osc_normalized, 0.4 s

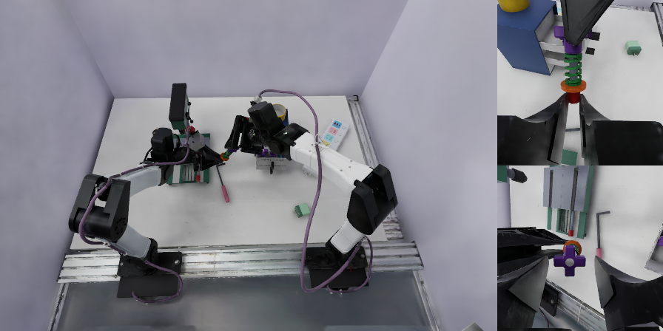R 323 16 223, 54 55 -64, 14 -81 -57, 60. L 312 77 166, 18 -97 -14, -98 -18 0, 16. Camera -184 -2 954, 51 -2 -86, -3 -100 1

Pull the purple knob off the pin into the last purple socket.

[0.001, 0.000, -0.002, 0.000, 0.000, 0.000, -0.38, -0.002, 0.004, -0.008, 0.005, 0.005, 0.007, 1.00]
